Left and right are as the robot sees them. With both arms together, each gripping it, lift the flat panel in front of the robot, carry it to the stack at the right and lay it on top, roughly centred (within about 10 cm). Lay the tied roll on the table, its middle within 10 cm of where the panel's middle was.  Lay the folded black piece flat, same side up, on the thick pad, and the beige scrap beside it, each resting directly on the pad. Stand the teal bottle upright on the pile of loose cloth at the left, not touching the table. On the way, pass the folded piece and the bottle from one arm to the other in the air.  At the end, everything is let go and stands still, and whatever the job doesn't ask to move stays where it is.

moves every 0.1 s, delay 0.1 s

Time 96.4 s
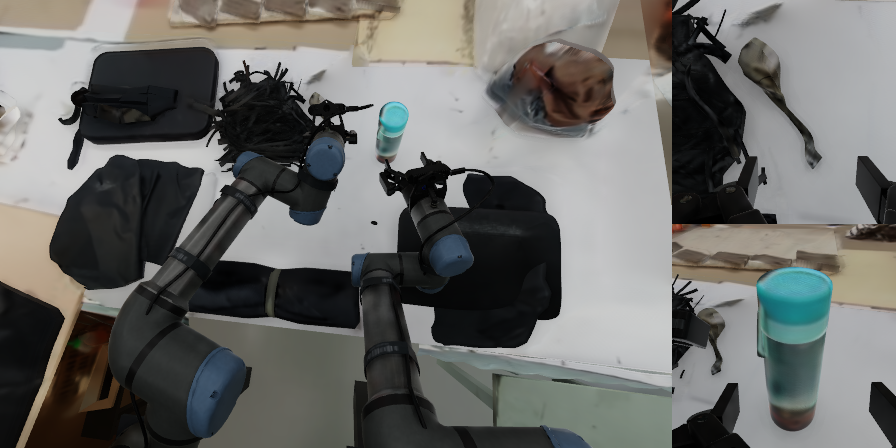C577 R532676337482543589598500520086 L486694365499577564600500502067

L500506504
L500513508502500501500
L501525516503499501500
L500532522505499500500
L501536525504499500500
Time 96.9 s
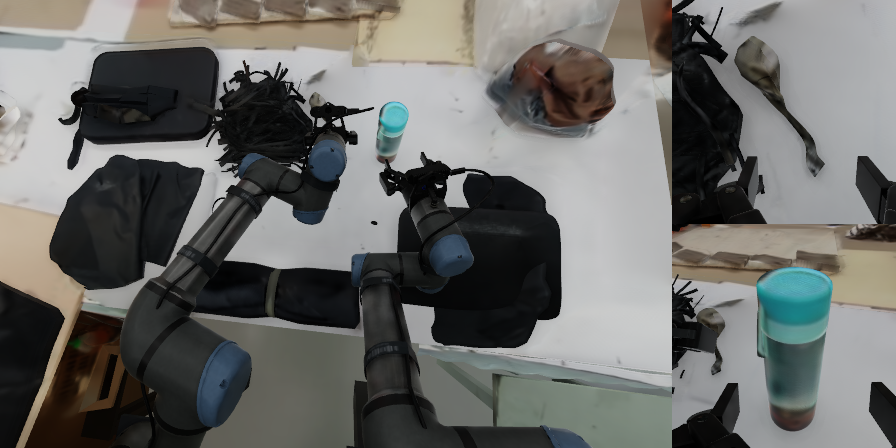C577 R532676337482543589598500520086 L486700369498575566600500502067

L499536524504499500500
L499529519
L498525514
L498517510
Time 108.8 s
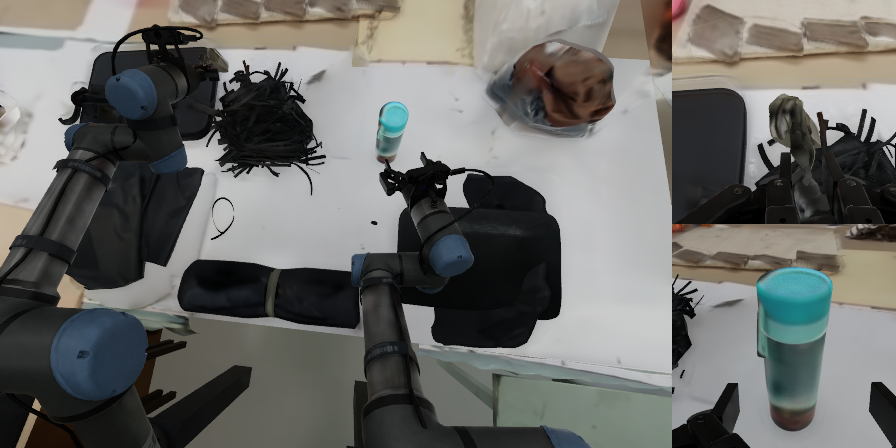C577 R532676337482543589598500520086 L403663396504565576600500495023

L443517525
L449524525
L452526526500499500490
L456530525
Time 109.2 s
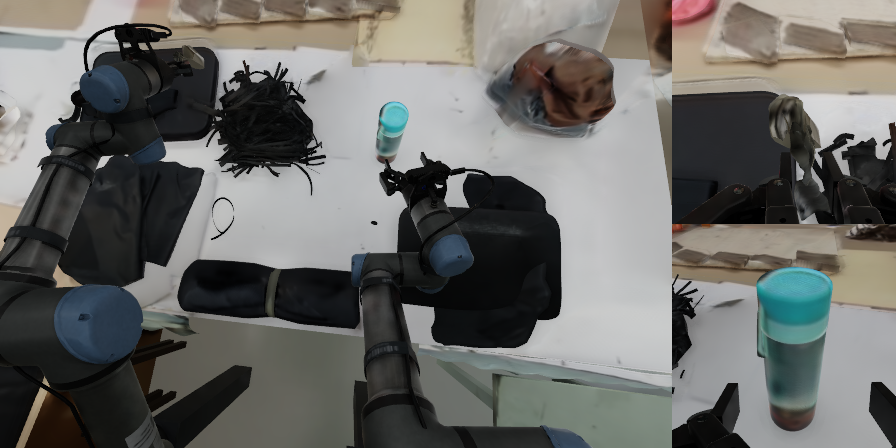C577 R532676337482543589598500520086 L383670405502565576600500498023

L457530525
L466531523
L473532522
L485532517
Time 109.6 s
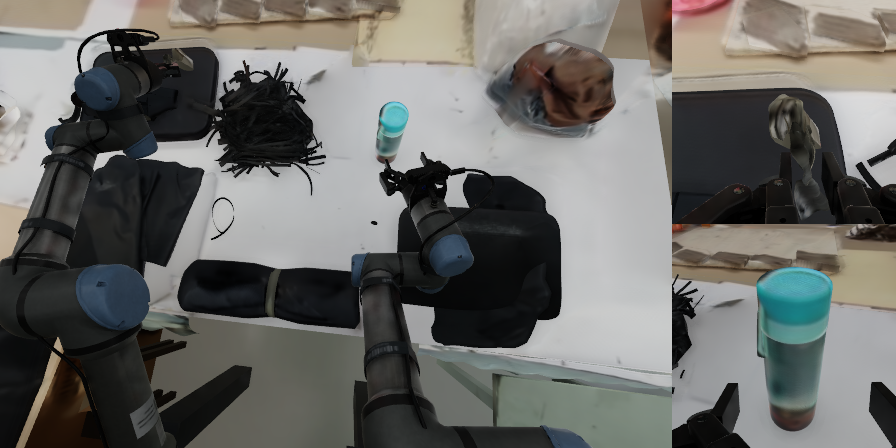C577 R532676337482543589598500520086 L369681414501565576600500498023

L491531514
L497526500
L497522488
L498519478
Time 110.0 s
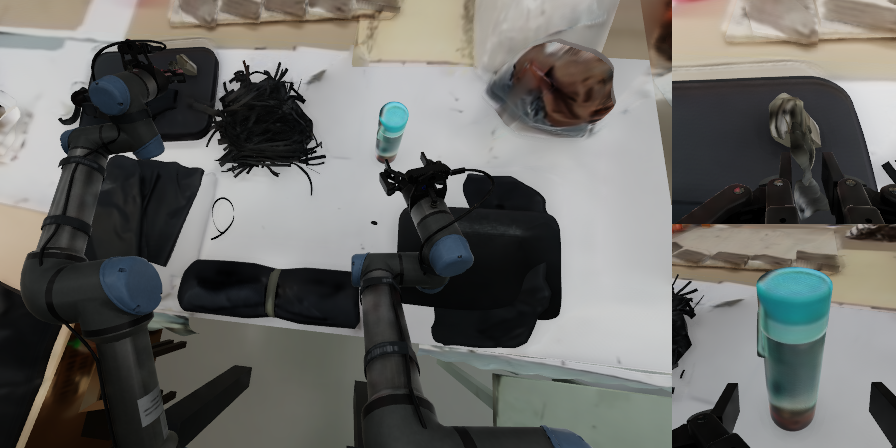C577 R532676337482543589598500520086 L366693417501565576600500498023

L498512478
L498512479
L498512480
L498512484500501500490
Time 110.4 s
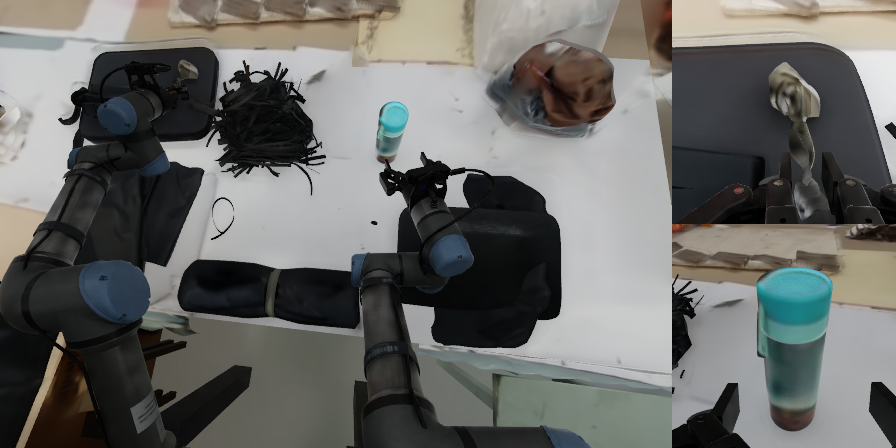C577 R532676337482543589598500520086 L366700409501565576600500498023

L498512485
L498511487499502500490
L499511486
L499509489499502500490
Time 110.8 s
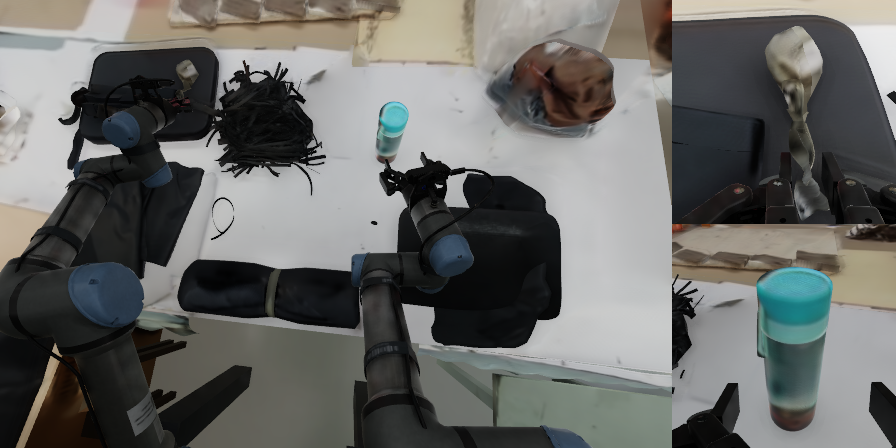C577 R532676337482543589598500520086 L365707403502566575600500497023

L499508490
L498502495499501500515
L499499497500500500515
L499499499499500500515
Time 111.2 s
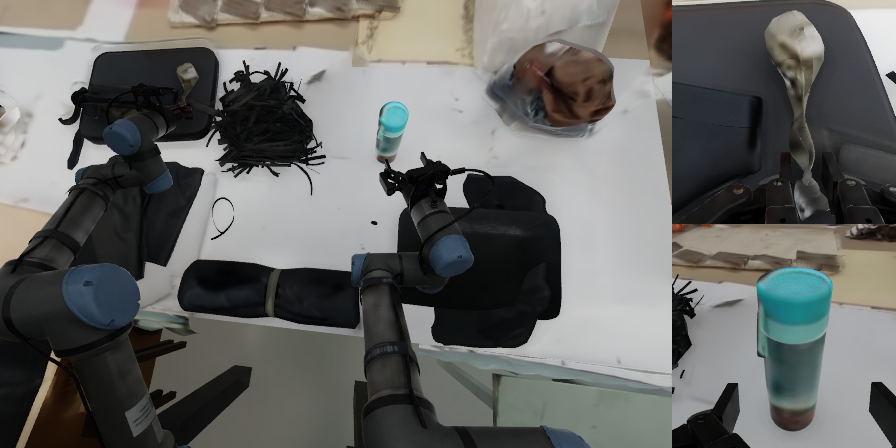C577 R532676337482543589598500520086 L365709400504567574600500495026

L499498500500500500508
L499497500
L499496501
L499497500
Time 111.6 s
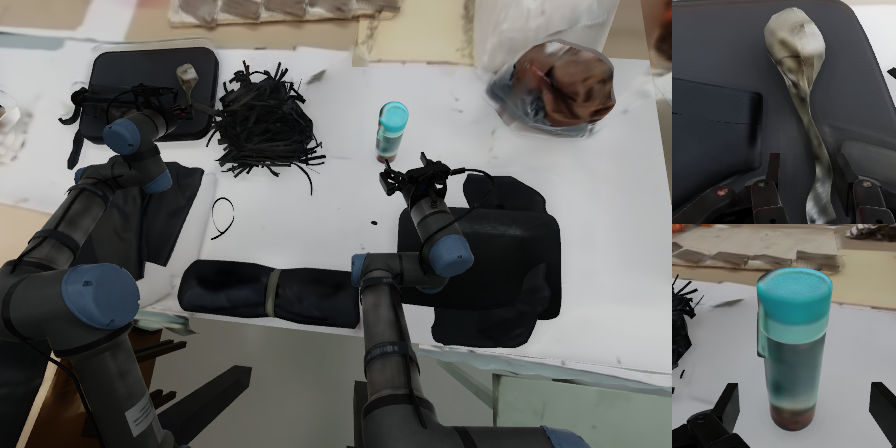C577 R532676337482543589598500520086 L365710400504568574600500495037

L500498500
hold
hold
hold
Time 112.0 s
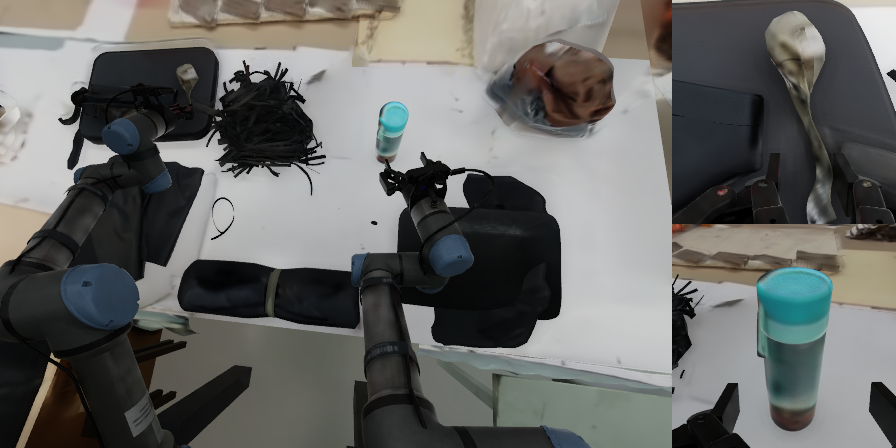C577 R532676337482543589598500520086 L365709400504567574600500495037

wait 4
L500492498
L499484495
L497473490500498499500
L494467487500497497500
L486469485498489491500
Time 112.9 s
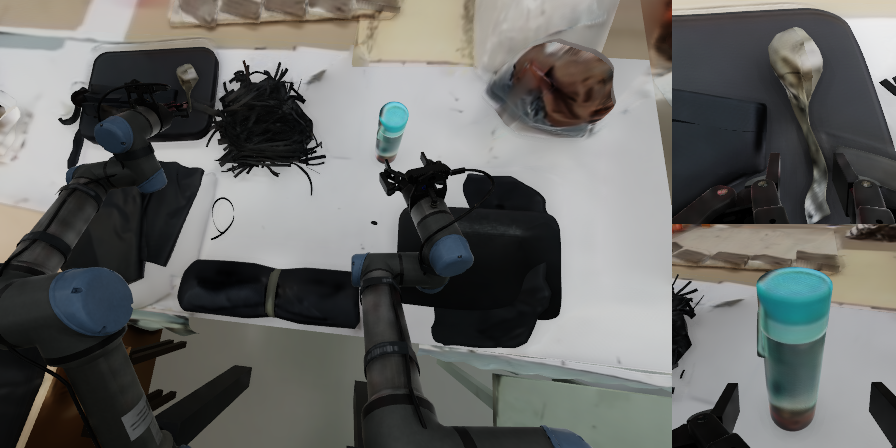C577 R532676337482543589598500520086 L364702398503567574600499496037

L479475485497482485500
L474485485496476481500
L473489485496476480500
L472492485496476479505
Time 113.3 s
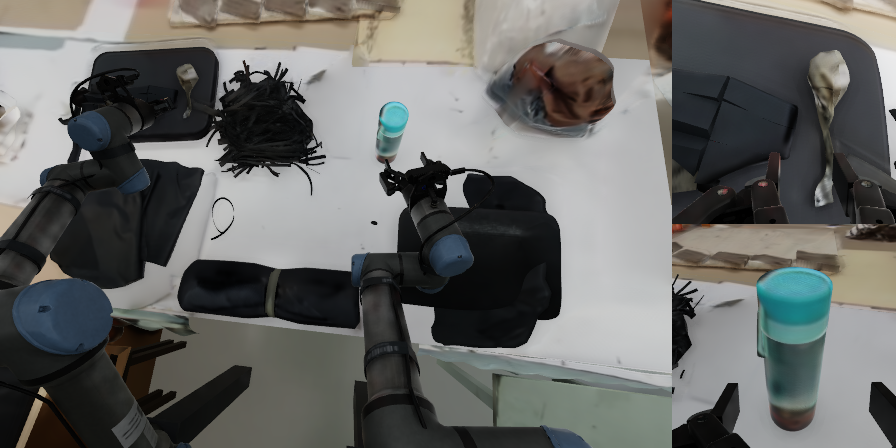C577 R532676337482543589598500520086 L357694392500569572596481519037

L472491486496475479505
L472491486496475479505
L472492487496475480500
L471494488496476480500
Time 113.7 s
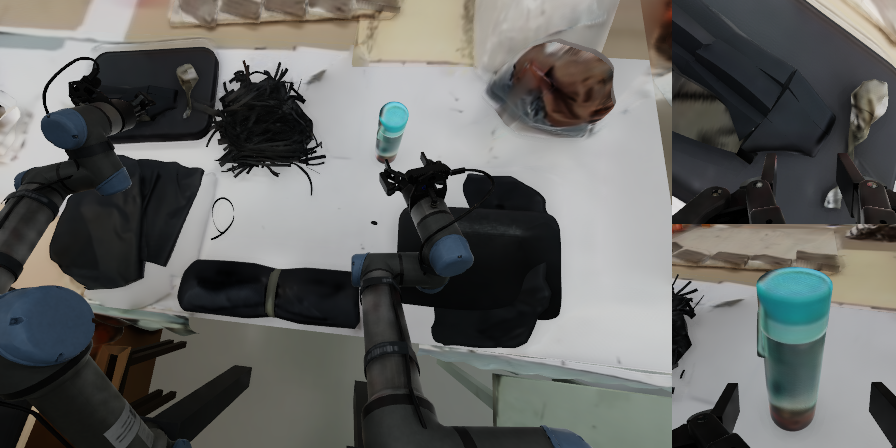C577 R532676337482543589598500520086 L347690387496573568578459548042

L470496490496476480500
L468499492496475479500
L466501495496475479500
L465505498496475480500
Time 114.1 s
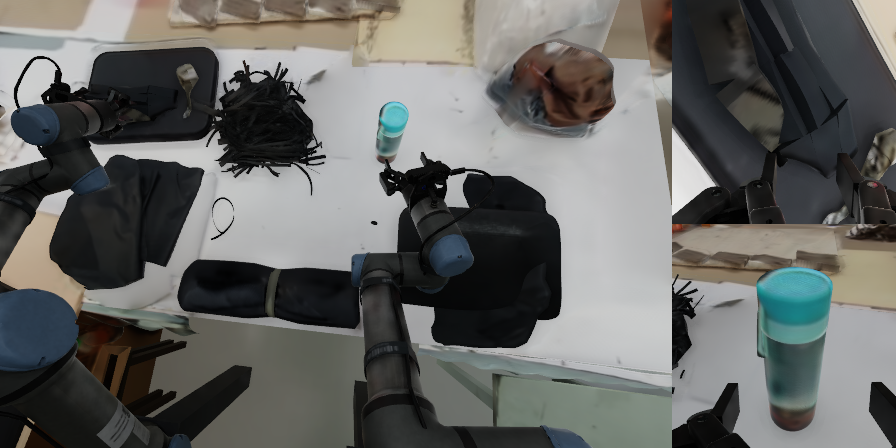C577 R532676337482543589598500520086 L336689383495578563546446570042

L463509500496476480500
L467513501497479482500
L471512501497482484500
L480510501498487489500
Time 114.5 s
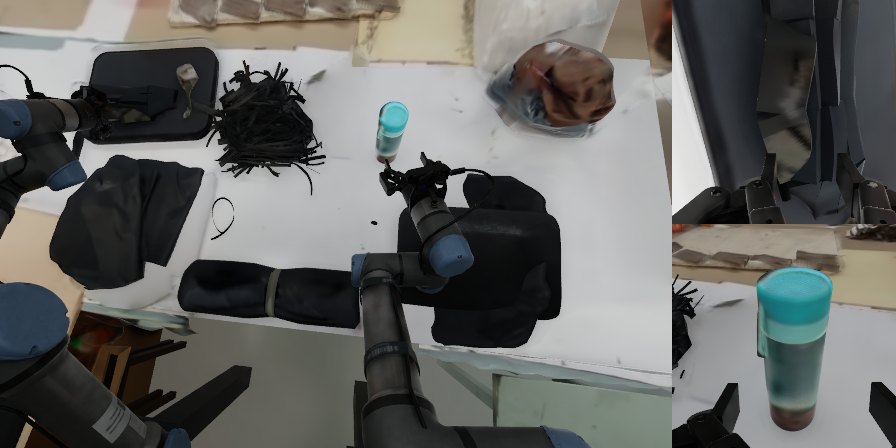C577 R532676337482543589598500520086 L323691383497581559511442581042

L486508501498491492500
L494507500499496497500
L497505500
L500505500
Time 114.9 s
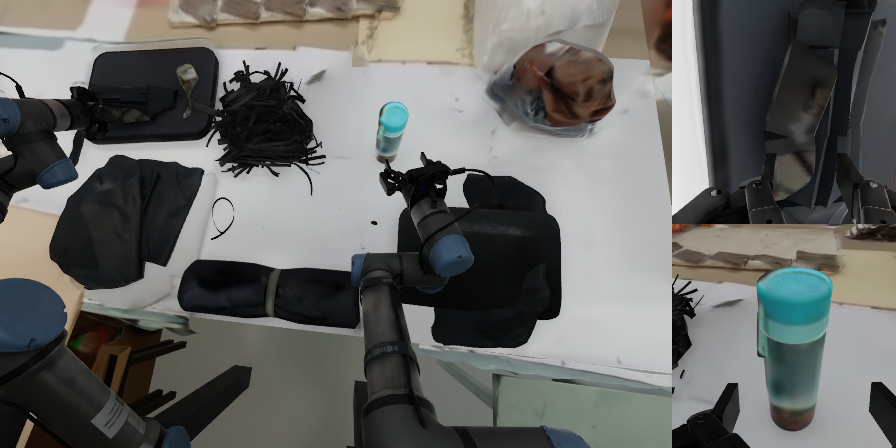C577 R532676337482543589598500520086 L319692384498582557497443582042

L501504500
L501504500
L501504500
L500503500
hold
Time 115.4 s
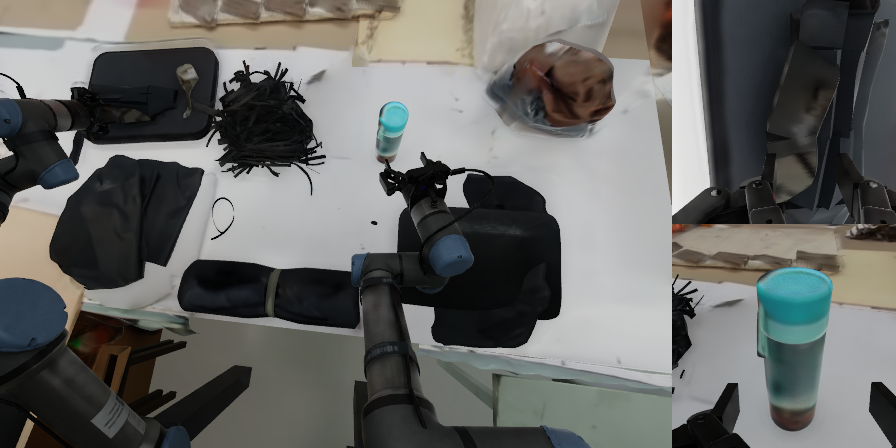C577 R532676337482543589598500520086 L319693383497582557497443582042

hold
hold
L502505504
L505510507
L509517512
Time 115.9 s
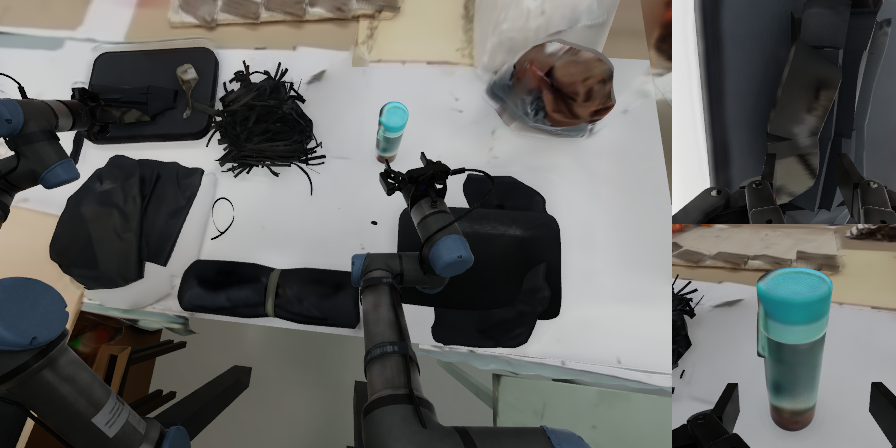C577 R532676337482543589598500520086 L319694384498582557497443582042

L511519514
L508519514
L505516512
L502513510
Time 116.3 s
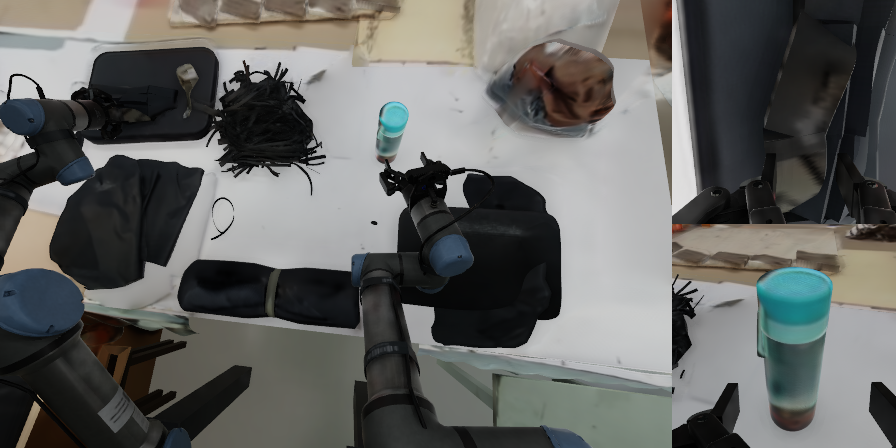C577 R532676337482543589598500520086 L322701389498582557497443582042

L501512509
L500511507
L500510507
L500508504500500499460
